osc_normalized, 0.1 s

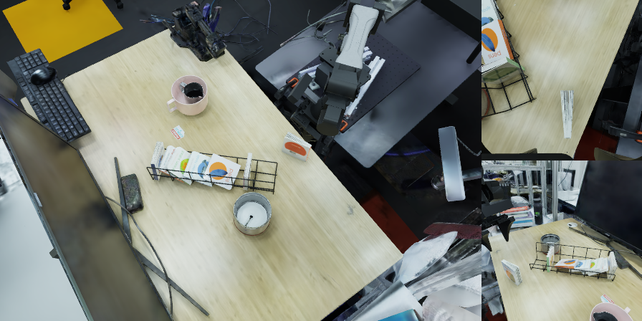R 356 149 189, 17 -40 -90, -96 -29 -5, 69. Camera 942 470 1245, -30 -33 -89, -74 67 0

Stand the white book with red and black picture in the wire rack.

[0.002, 0.000, -0.009, -0.005, 0.000, 0.004, -0.85]
